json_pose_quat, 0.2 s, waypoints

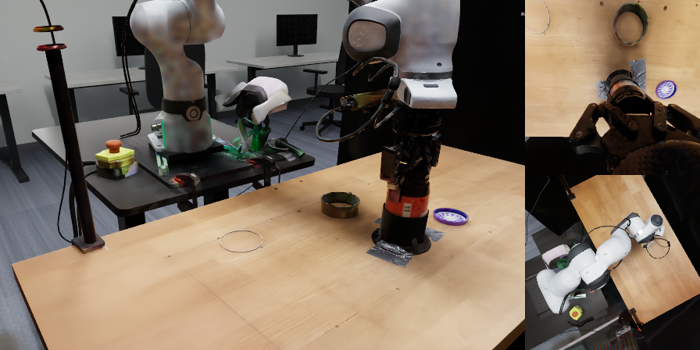R 669 109 94, 0 0 -100, -8 100 0, 72. Camera 1103 -501 399, -77 53 -36, 57 82 0
{"arm": {"position": [0.669, 0.109, 0.094], "rotation": [0.002, 0.040, -0.999, -0.001], "gripper": 0.072}}

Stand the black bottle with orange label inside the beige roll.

{"arm": {"position": [0.662, 0.109, 0.169], "rotation": [0.004, 0.039, -0.999, -0.002], "gripper": 0.032}}
